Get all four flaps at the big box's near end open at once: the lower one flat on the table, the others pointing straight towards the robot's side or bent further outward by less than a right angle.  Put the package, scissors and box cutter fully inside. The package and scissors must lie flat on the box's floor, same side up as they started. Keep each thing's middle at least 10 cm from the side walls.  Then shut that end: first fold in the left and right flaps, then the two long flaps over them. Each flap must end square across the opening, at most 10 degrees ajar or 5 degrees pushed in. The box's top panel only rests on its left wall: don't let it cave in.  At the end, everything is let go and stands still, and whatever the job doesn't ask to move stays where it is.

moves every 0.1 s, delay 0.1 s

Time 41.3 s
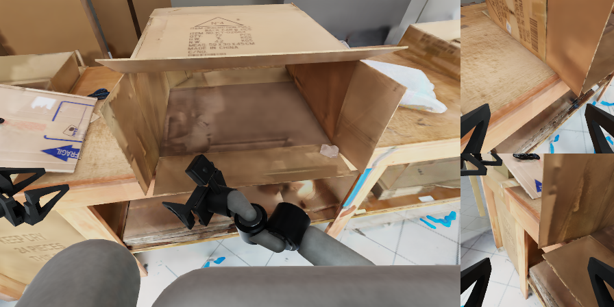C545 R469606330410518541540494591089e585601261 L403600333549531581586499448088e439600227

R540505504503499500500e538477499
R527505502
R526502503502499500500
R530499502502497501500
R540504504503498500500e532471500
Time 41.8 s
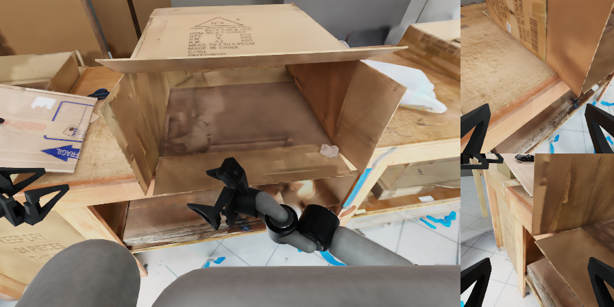C545 R485608332409515539538490592089e597594259 L403600333549531581586499448088e439600227

R526506500e523476503
R525505501
R531503502
R540505504501500499500
R526504500
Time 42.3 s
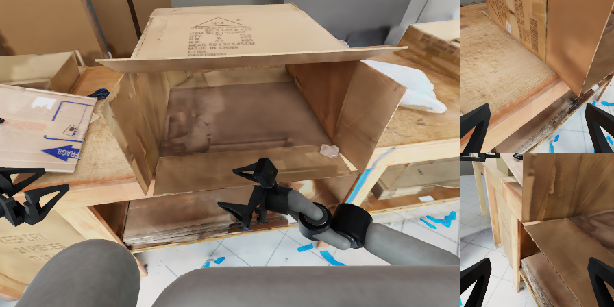C545 R499610333409515538537489592089e608584259 L403600333549531581586499448088e439600227

R525504499499500500500e515474503 Le503502502
R531502500498501501500e517469503 Le503502502
R541506503498502499500
R528504504
R528503503498502499500
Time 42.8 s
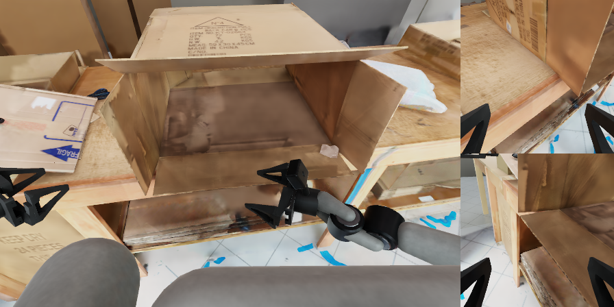C545 R513611333409515538537490592089e616571258 L403601333549531581586499449088e440600227

R532502501497502501500
R541504502497503499500
R528505501498502499500e507476502
R527504500498502500500
R532501502498503501500
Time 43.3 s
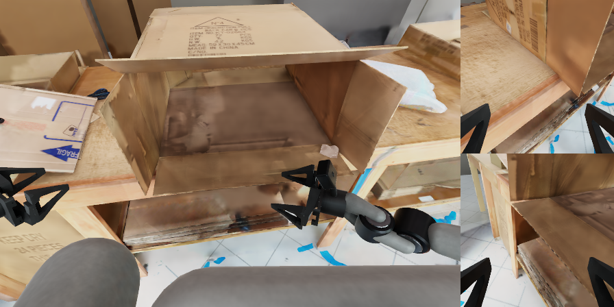C545 R527613333410515540540493592089e620560258 L403600333549531581586499448088e440600227

R540503502497503499500
R528503502498502499500
R527501502498502500500
R532500501498503501500
R541503501498504499500
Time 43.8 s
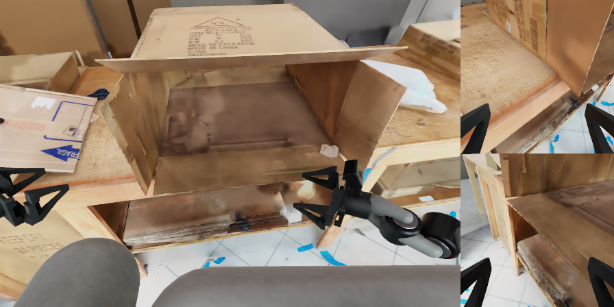C545 R543613333411516543543498590089e622551258 L403600333549531581586499448088e440600227

R527503501498503499500
R526502498498503499500
R531501495499504500500
R541505494498505499500
R526506493497504500500
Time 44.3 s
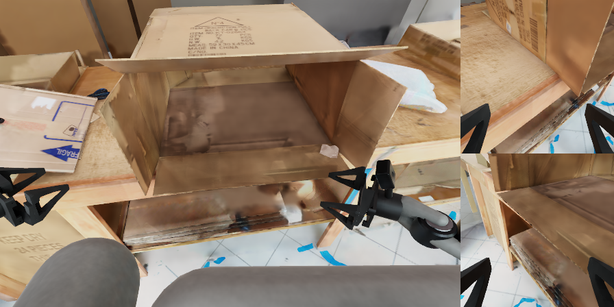C545 R557614333414517547548498588089e623544258 L403600333549531581586499448088e440600227

R524503492498504500500
R530501490499506500500
R538504487499507498500
R527504490499505498500
R526502491499505499500
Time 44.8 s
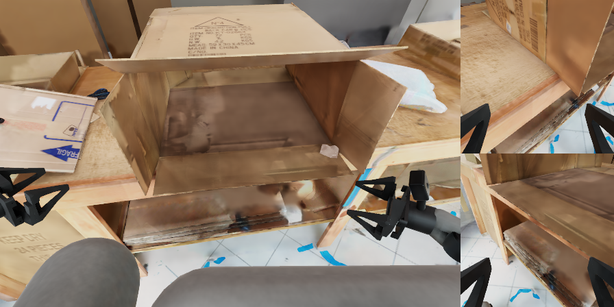C545 R572616328418520553554499584089e623538258 L403600333549531581586499448088e440600227

R531501490499506500500
R536504487498507499500
R526503490498505499500
R521502492499504500500
R520501493500504500500
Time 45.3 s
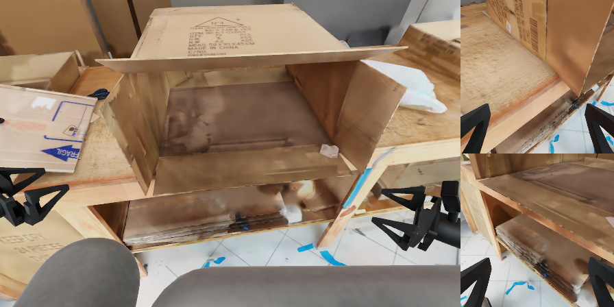C545 R584616324422520560561500579089e622536258 L403600333549531581586499448088e440600227

R520502492499504499500
R515501493499503499500
R513500495
R511500496499502500500
R510501496
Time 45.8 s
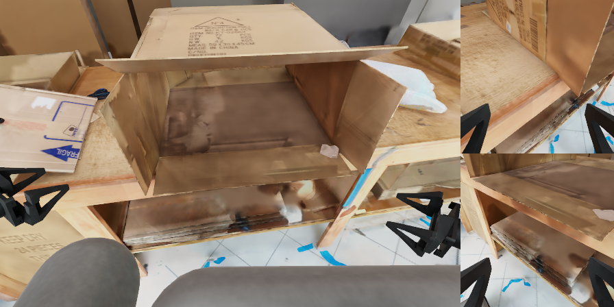C545 R591617321425520563564500577089e622535257 L403600333549531581586499448088e440600227

R509501496500503500500
R510501496
R509501496
R508500499
R504500498
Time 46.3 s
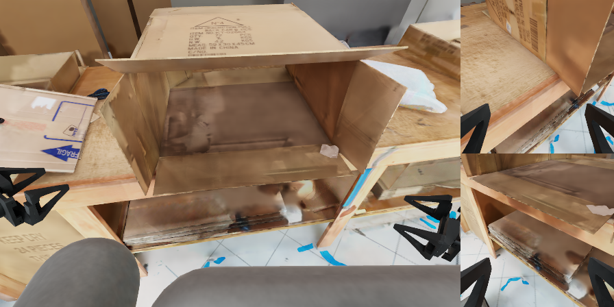C545 R595617320426520564565499576089e622535257 L403600333549531581586499448088e440600227

R502500499
R502500499
R502500499
R502500499
R502500499
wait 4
B503504498
B505508495
B508512493
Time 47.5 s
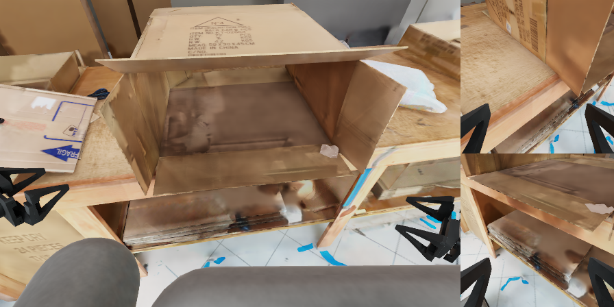C545 R595617320427521565566500575089e621536257 L403600334549531581586499448088e439600228

B510515492
B511516492
B511516493
B511516493
B511516492
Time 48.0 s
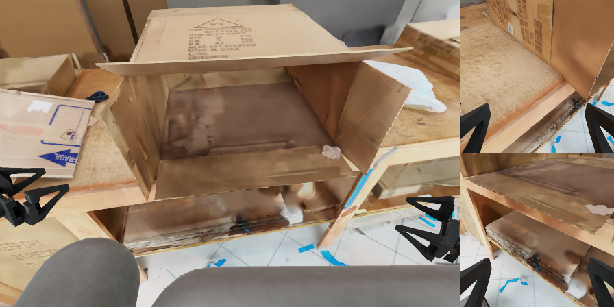C545 R595612316427521565566500575089e622531254 L403595330549531581586499448088e439595224

B511516492
B511517492
B510517492
B510517492
B510516492
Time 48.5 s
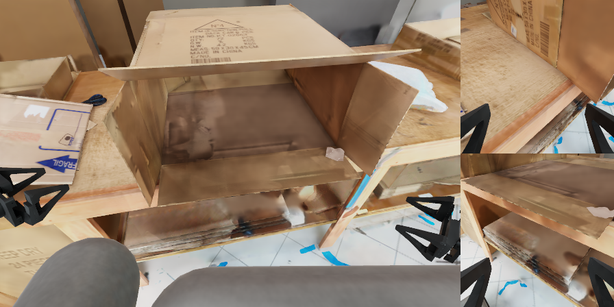C546 R594615316426521565566500575089e621533253 L402598329549531581586499449088e439598223

B511516493
B511516492
B511516493
B511517492
B511517492
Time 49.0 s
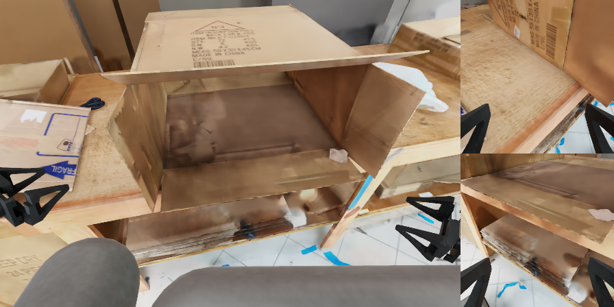C545 R595614317427521565566500575089e622532254 L403597331549531581586499448088e440597225

B511517492
B511516492
B511516493
B510516493
B510516492
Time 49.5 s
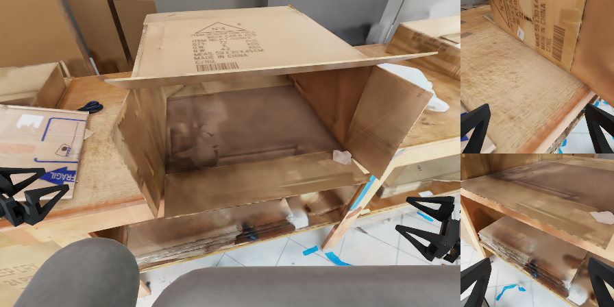C545 R593613315425521563565500576089e621531253 L401596325548531582587499450088e439596220

B510516492
B511516492
B511517492
B511517492
B511517492
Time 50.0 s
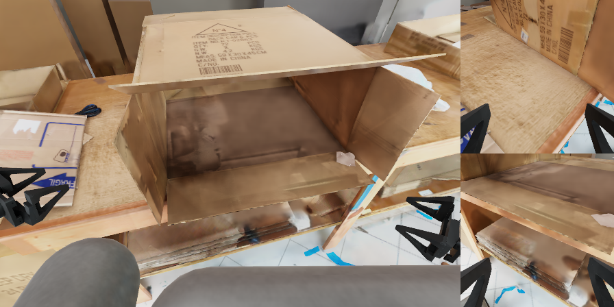C545 R594617317427521565567500574089e620536254 L402601332550531581585499448088e438600226

B511517492
B511516493
B511516493
B511516492
B510516492
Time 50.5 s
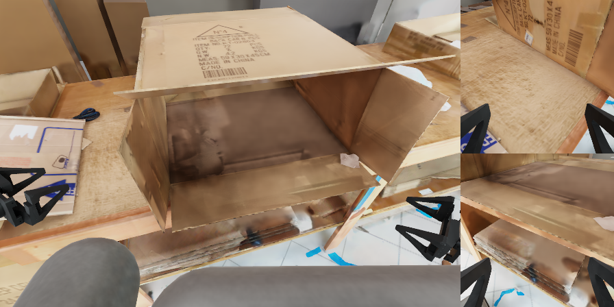C546 R595616315426521564566500576089e623534253 L403599327549531582586499449088e440599222

B510517492
B510517492
B511517493
B511516492
B511516492
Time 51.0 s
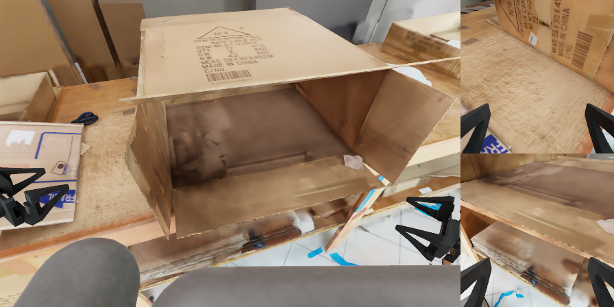C545 R594614316427521565566500575089e621532253 L402597331550531581585499448088e438597224

B511516492
B511516492
B511517492
B511517492
B510517493
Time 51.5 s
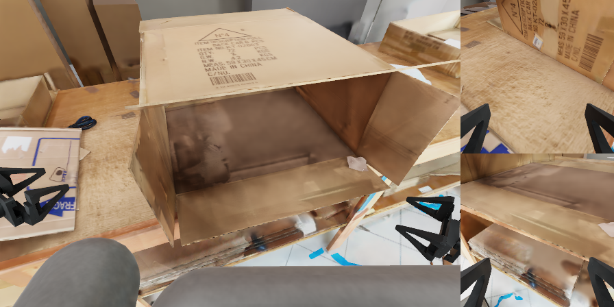C544 R595615317426521564565500576089e623533255 L403598329548531582586499449088e441598223

B510517493
B510516492
B511516492
B511516492
B511516492
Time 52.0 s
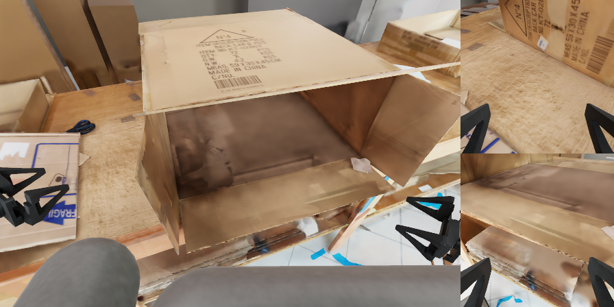C546 R592615315426521565566500575089e619533252 L400598328549531581586499449088e437597222

B511517492
B511517492
B511517492
B510517493
B510516493
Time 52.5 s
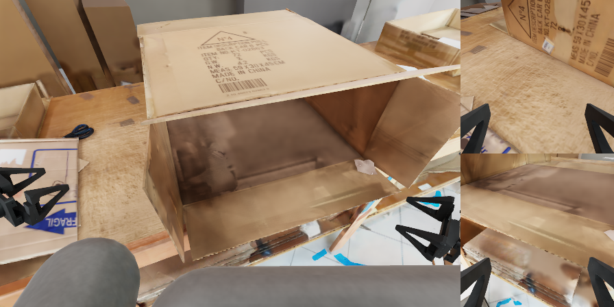C545 R595612318427521565566500575089e622530255 L403595332549531581586499449088e440595226

B510516492
B511516492
B511516492
B511517492
B511517493
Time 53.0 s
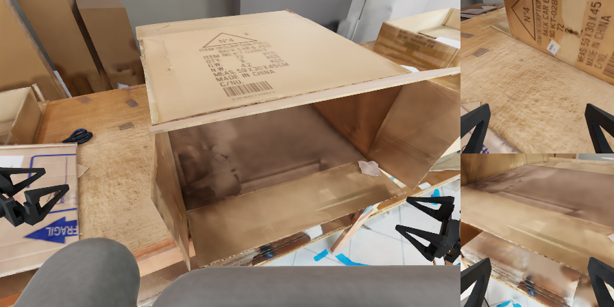C546 R594615316426521564565500576089e621533254 L402598328548531582586499449088e439598222

B510517493
B510517492
B510516492
B511516492
B511516492
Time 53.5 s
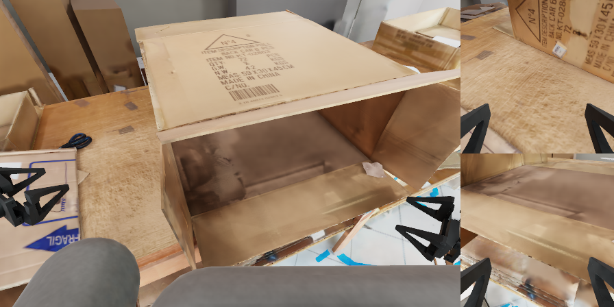C546 R593616317426521564565500576089e621534254 L401599328548531582586499449088e439599223

B511517492
B511517492
B511517492
B511517493
B510516493
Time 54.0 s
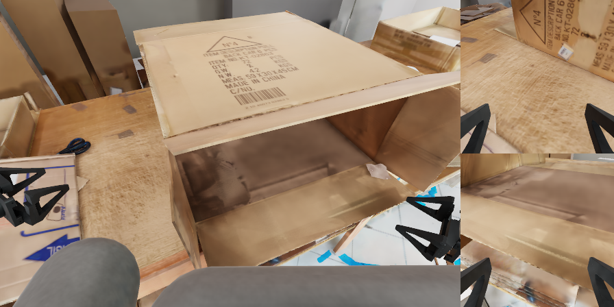C546 R595616315426521564565500576089e623534253 L403599327548531582586499449088e441599221

B510516492
B510516492
B510516492
B511517492
B511517492
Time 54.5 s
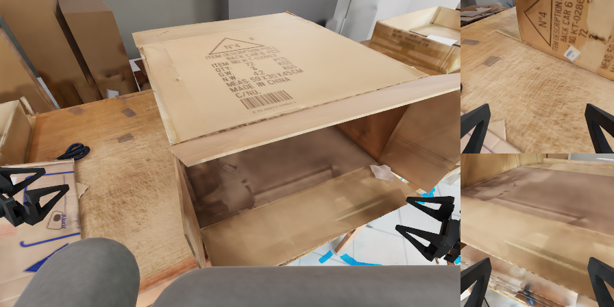C546 R596616317426521564565500576089e624534254 L404599327548531582587499450088e442599222

B511517492
B511517493
B511517493
B510517492
B510516492
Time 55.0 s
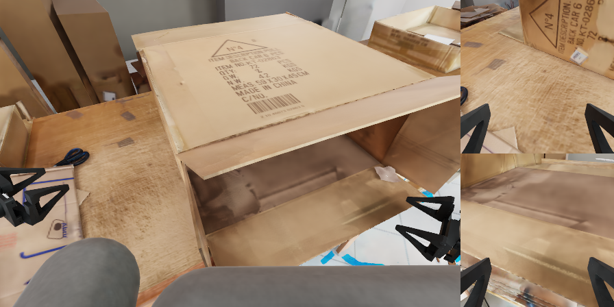C545 R595614316426521564566500575089e622533254 L403598329549531582586499449088e440597223

B510516492
B511516492
B511517492
B511517493
B511517493
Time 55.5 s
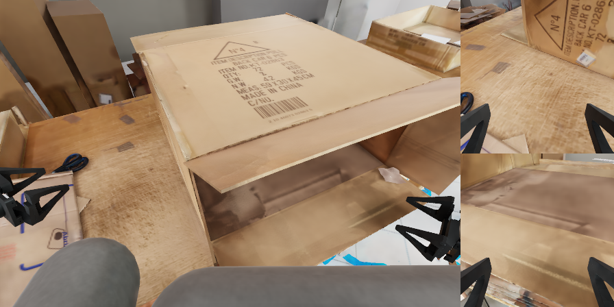C545 R590614317427521565566500575089e617532254 L398597331549531581586499448088e435597225

B510517492
B508512494
B505508497
hold
hold
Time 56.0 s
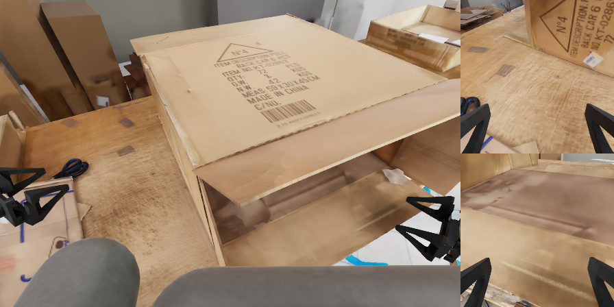C545 R595615318426521564565500576089e623533256 L403598330549531582586499449088e440598225

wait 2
L495504508497494502500
L489509515493488504500
L488510519491485505500
L489510519490486505500
L489509520490487504500
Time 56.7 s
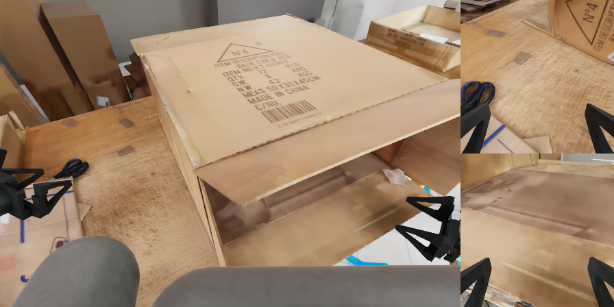C545 R595615318426521564565500576089e623533256 L398603336530543585594499467088e439597227

L489508520490487504500
L489508520490486504500
L489507520490486503500
L488507520490486502500
L487506520490486502500
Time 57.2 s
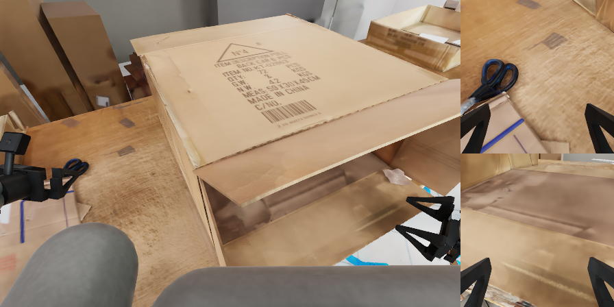C545 R595615318426521564565500576089e623533256 L393609345508560580600498491088e435596237

L487506520490486502500
L486508518489486501500
L486508518489486500500
L485506519490485499500
L490501513495491500500
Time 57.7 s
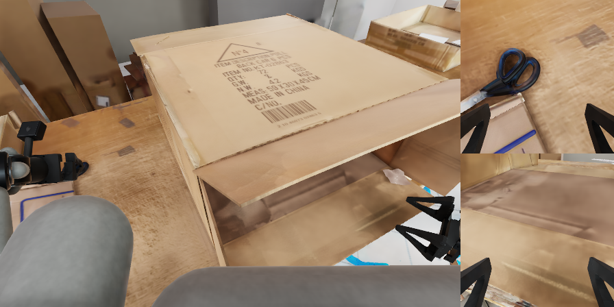C545 R595615318426521564565500576089e623533256 L387614353491574567599499513088e431594251

L493501512496493499500
L492508509493491498500
L493508511493490498500
L496499508497495499500
L497501506498496499500
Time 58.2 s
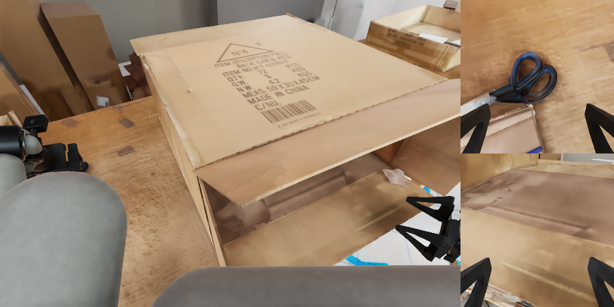C545 R595615318426521564565500576089e623533256 L383616359483580558596500528088e431590264

L496505505496495499500
L497508505495495498500
L498502507497496498500
L496501506497495499500
L498505505496495499500
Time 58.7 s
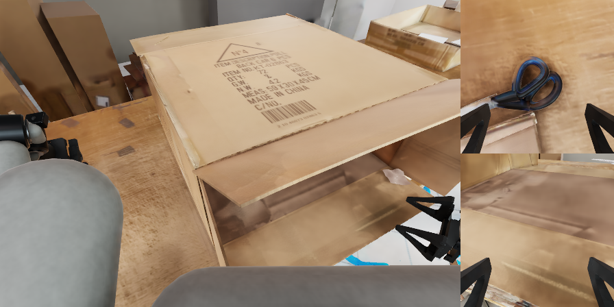C545 R595615318426521564565500576089e623533256 L381618362481583552593500536088e432587271

L500504504497497499500
hold
hold
L501503498
L500503498
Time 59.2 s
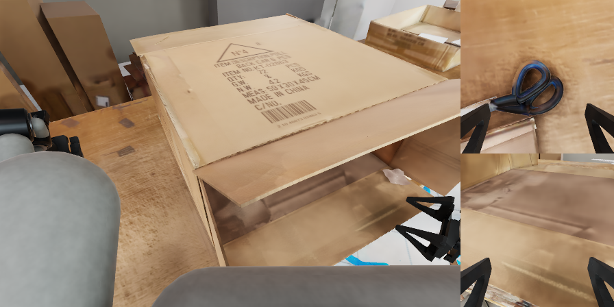C545 R595615318426521564565500576089e623533256 L381618363480584550593500538088e433586274

hold
hold
hold
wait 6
L498506507497501499500
L495513513494501497500
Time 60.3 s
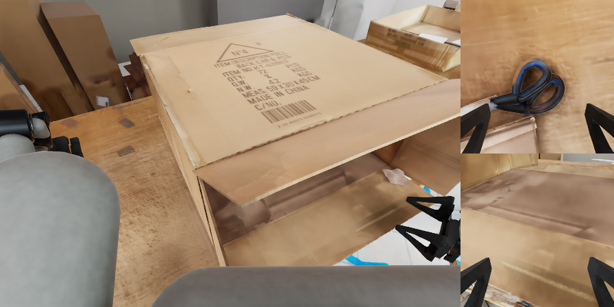C545 R595615318426521564565500576089e623533256 L381620363480585548592500538088e433585275

L493512517493502497500
L489503518495502499500
L492496513
L495499508499501499500
L495504506
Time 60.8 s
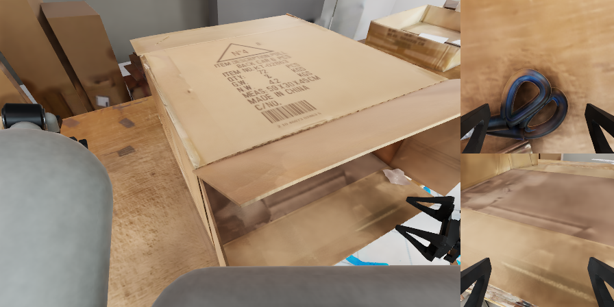C545 R595615318426521564565500576089e623533256 L379628369486591539593500536088e431575285

L497504504
L498501504
L499502504
L500506502
L501506502
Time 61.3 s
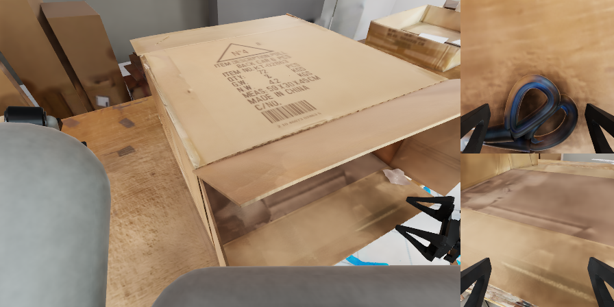C545 R595615318426521564565500576089e623533256 L378631369485591538593500536088e431573286

L500504502
L500505502
L500503502
L502501502
L502500502
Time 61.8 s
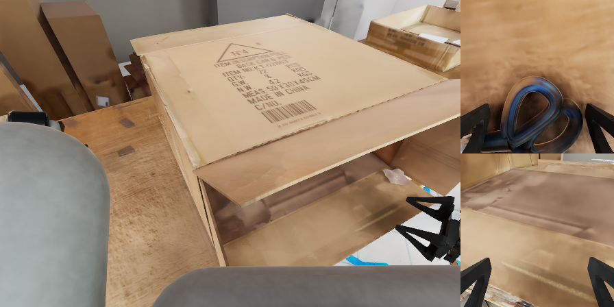C545 R595615318426521564565500576089e623533256 L377634369485591538593500536088e432573287

L502500502e497495500
L502500502
hold
L498499499
hold
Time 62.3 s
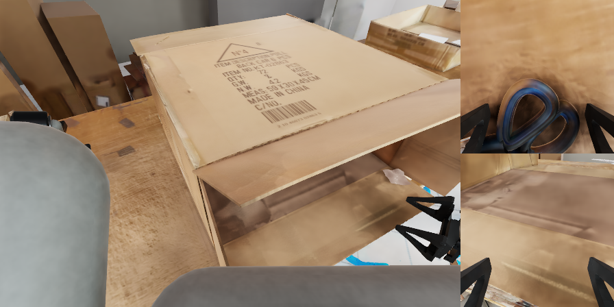C545 R595615318426521564565500576089e623533256 L379634370486591539594500535088e432573287

hold
L498499499
L499499499499500500495
L499499499499500500495
L500498500499500500492
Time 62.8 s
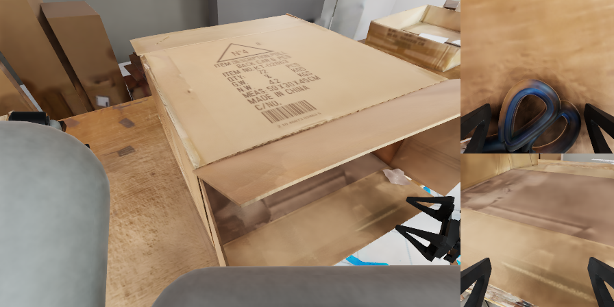C545 R595615318426521564565500576089e623533256 L378634370486591539593500536083e431572287

L501498501500500500492
L501498501500501500492
L501499501500501500492
L501500500500500500492
L501499500500500500492
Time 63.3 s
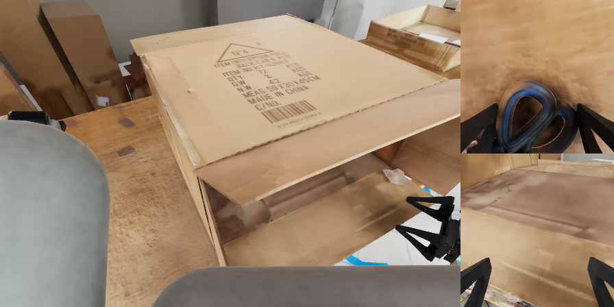C545 R595615318426521564565500576089e623533256 L378634370486591539594500535070e431572287

L500499500500500500492
L500500499500500500495
L500499499500500500495
L500500499500500500506
hold
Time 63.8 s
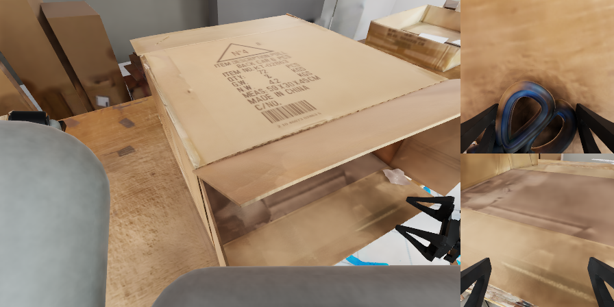C545 R595615318426521564565500576089e623533256 L378634370486591539594500535070e431571287

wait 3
L501496505500503500500
L501493511500506500500
L506485515502509500500
L509477517504510501500
L512470516505511502500
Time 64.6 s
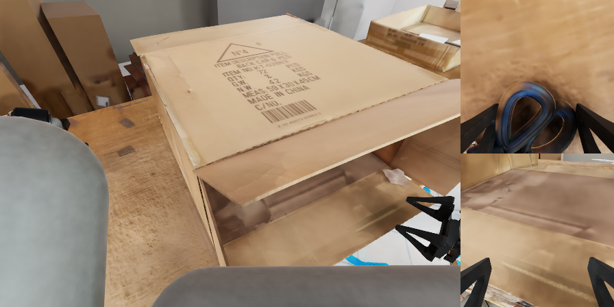C545 R595615318426521564565500576089e623533256 L381632373491591540597499525070e429570286

L513467512506511502500
L516463508508512503500
L518464504508512502500
L519464495508512501500
L518459491509512502500
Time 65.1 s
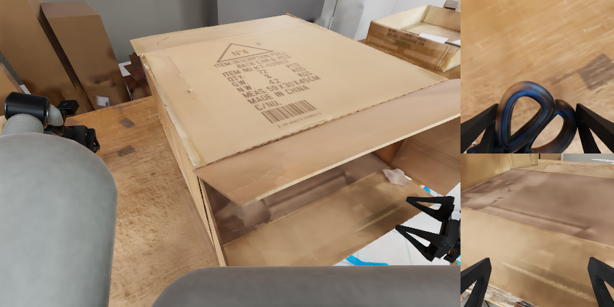C545 R595615318426521564566500576089e623533256 L391617376499585552600498505070e424574276

L520460487510512502500
L521466483510513501500
L519478475509513500500
L518488470508512500500
L515494475506510500500
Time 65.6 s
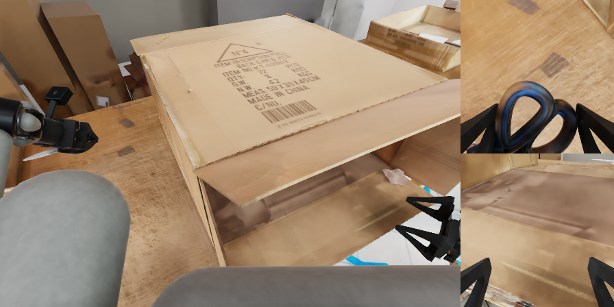C545 R595615318426521564565500576089e623533256 L401603366511575565599499484070e420579258

L515495475505510500500
L515493472507511500500
L514491472508511500500
L517497470506511498500
L518497469506511497500
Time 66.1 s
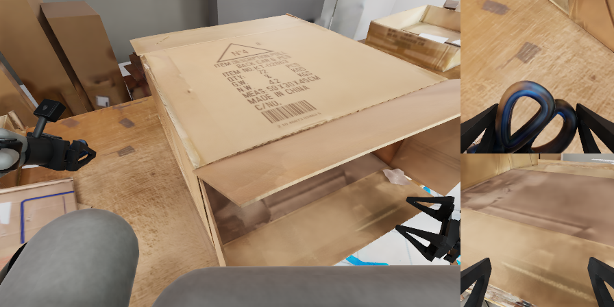C545 R595615318426521564565500576089e623533256 L407601353522569568595500469070e422585242

L516494471507511498500
L516495470507511498500
L516494470507510498500
L515495472506509497500e515503471
L510495483504506498500e509500482
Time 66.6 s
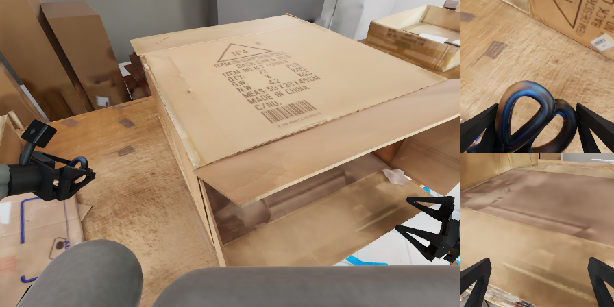C545 R595615318426521564565500576089e623533256 L415600336540560570587499451070e430590225

L507495487504505499500
L508492488505506500500
L507491487504506500500
L507494489503505499500
L505493493504504500500
